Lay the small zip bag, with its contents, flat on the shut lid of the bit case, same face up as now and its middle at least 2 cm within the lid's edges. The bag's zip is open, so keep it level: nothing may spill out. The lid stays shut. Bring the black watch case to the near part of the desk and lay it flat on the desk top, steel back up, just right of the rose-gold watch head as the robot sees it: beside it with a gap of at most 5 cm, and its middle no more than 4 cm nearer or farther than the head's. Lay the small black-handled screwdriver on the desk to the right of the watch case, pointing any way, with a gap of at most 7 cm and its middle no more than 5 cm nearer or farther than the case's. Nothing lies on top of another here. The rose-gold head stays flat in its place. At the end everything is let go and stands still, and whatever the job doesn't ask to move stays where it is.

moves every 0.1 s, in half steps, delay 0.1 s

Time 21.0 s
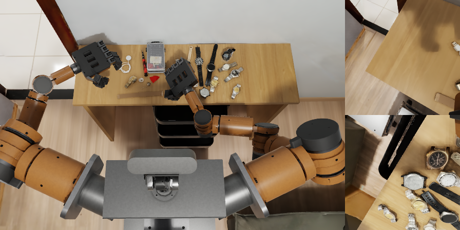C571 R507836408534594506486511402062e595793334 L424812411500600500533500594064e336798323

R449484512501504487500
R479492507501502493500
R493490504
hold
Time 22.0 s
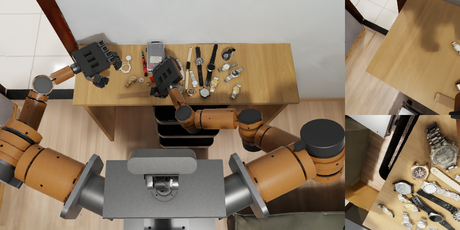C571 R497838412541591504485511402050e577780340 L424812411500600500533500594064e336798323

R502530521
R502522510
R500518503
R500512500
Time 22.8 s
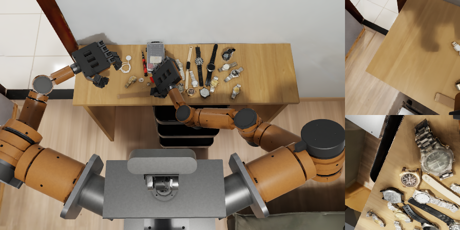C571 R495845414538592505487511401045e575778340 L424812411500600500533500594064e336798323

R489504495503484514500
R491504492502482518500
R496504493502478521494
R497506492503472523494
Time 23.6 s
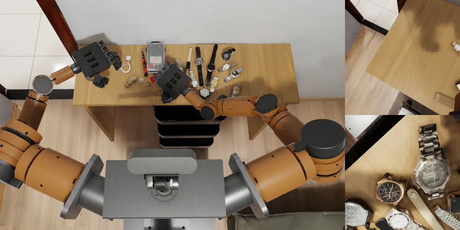C571 R490846409502599514518513402038e598779355 L424812411500600500533500594064e336798323

R509506506497476514500
R509504511503492500500
R501502504
R501504501e506512491
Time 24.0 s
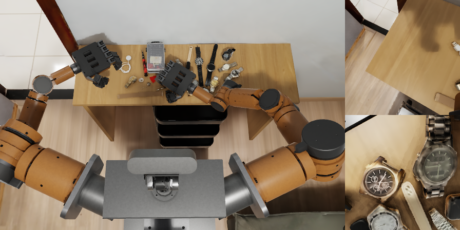C571 R490847409486599509534513407038e601775359 L424812411500600500533500594064e336798323

Re507512490
hold
hold
hold
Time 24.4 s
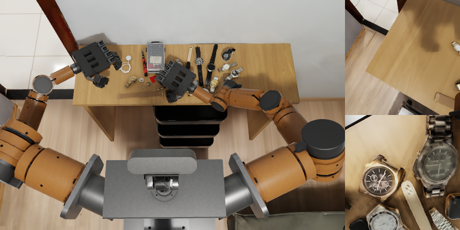C571 R490848409486599509534513407038e602777358 L424812411500600500533500594064e336798323

R509500508
R516498515
R504500513504500501488
R490504507506500503488
R486508500504500501491
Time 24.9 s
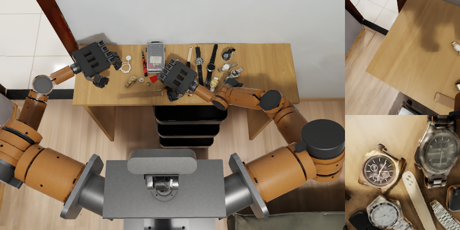C571 R492847412485598511534515407027e602777358 L424812411500600500533500594064e336798323

R490508499503500500491
R496504499500500500492
R499502499500500500494
R500502500e503510491
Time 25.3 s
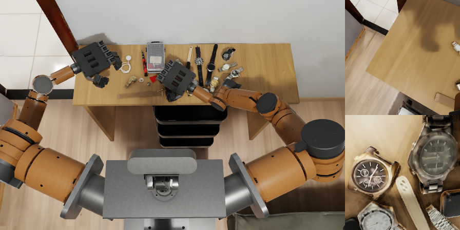C571 R490849412485598512534517407013e599778356 L424812411500600500533500594064e336798323

Re503508491
R501490501
R500478500
R511458497
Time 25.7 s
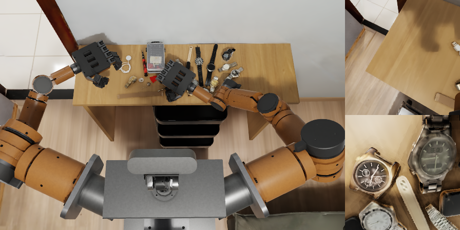C571 R490847412485598512534517407011e601778356 L424812411500600500533500594064e336798323

R521442493
R520454494
R518472495
R510486498e524510495
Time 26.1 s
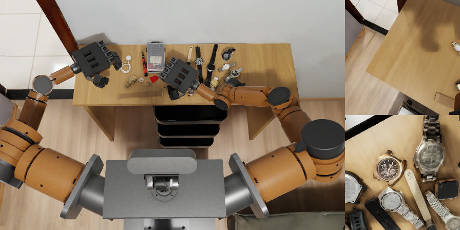C571 R494838410485598512534516407011e610775361 L424812411500600500533500594064e336798323

R503496500e511512491
hold
hold
hold
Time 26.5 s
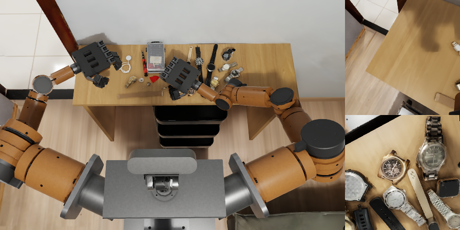C571 R494838409485598512534516407011e612776361 L424812411500600500533500594064e336798323

hold
hold
hold
R516500501
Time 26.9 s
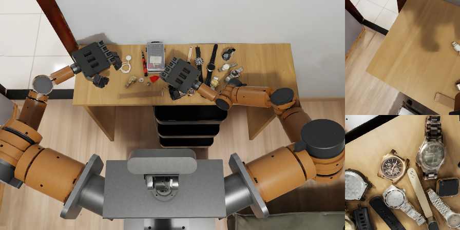C571 R494837410485598512534517407011e613776361 L424812411500600500533500594064e336798323

R531500499
R566502497500502500500
R595506494
R613508495499504499500
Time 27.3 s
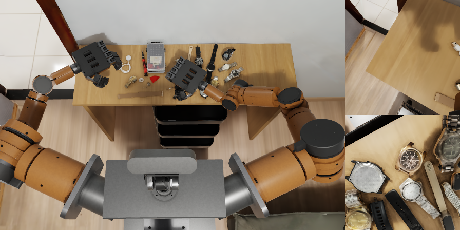C571 R502837409485598512534517407011e620776361 L424812411500600500533500594064e336798323

R620506497e607496481
R624506495500504500500e604492476
R626508496
R624508495500504500500
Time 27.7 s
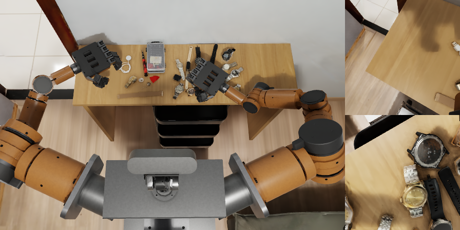C571 R527839408485598512532517407011e642774358 L424812411500600500533500594064e336798323

R624508495
R615510497501504499500
R606512497
R569524495
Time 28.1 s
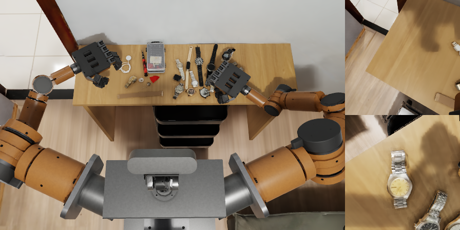C571 R555840406485598513529517406011e659768353 L424812411500600500533500594064e336798323

R537538499
R514534500
R504528499
R500516500
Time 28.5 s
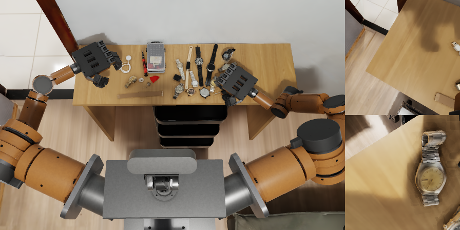C571 R562847406485598513529517406011e661769351 L424812411500600500533500594064e336798323

R500504500
hold
hold
R500500500500500500514
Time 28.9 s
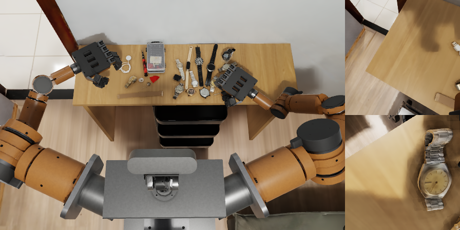C571 R562848406485598513529517406011e661770351 L424812411500600500533500594064e336798323

R500498500500500500514
R500494500500500500512
R500492500500500500507
R500480500
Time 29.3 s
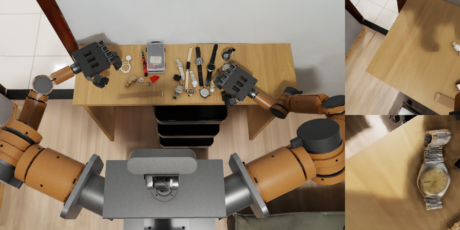C571 R562848406486598513529517406032e662769351 L424812411500600500533500594064e336798323

R500468500
R517446494500502500506
R534428488500502500506
R569430475
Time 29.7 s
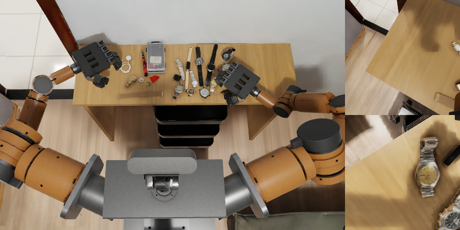C571 R564838404486598513528517406038e667763349 L424812411500600500533500594064e336798323

R598434464
R600444466
R591448469
R563464478
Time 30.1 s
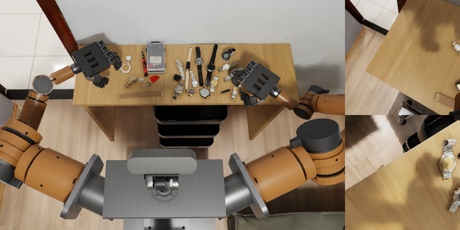C571 R583825397485598513528517406039e681749341 L424812411500600500533500594064e336798323

R539480488
R517490494
R504498499
hold
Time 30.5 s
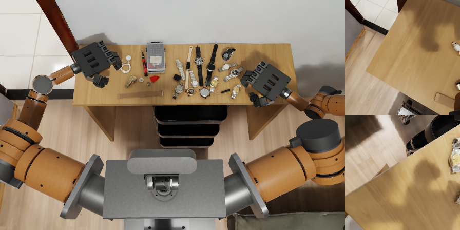C571 R590821395486598513528517406039e686742336 L424812411500600500533500594064e336798323

hold
hold
hold
hold
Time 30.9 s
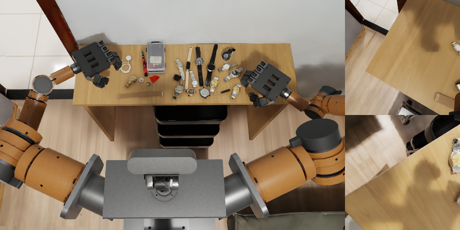C571 R590821395486598513528517406039e686742336 L424812411500600500533500594064e336798323

hold
hold
hold
hold
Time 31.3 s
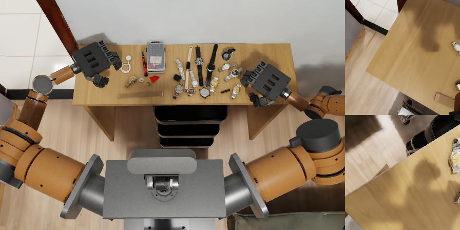C571 R590821395486598513528517406039e686742336 L424812411500600500533500594064e336798323

hold
hold
hold
hold
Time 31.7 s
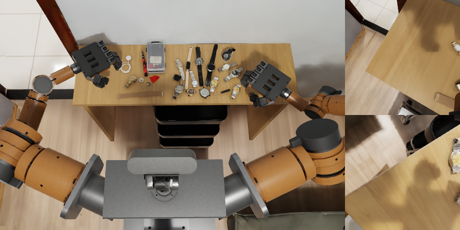C571 R590821395486598513528517406039e686742336 L424812411500600500533500594064e336798323

done
